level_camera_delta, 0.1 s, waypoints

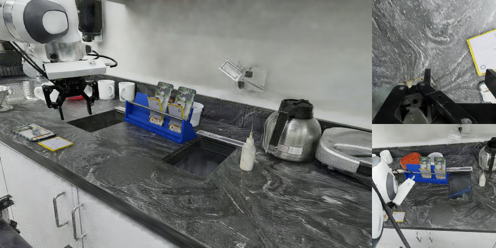R -313 240 675, 1 99 14, -82 8 -56, 73. Camera 324, 2 34 94, 100 -7 0

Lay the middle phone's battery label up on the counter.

R554472537516543502514
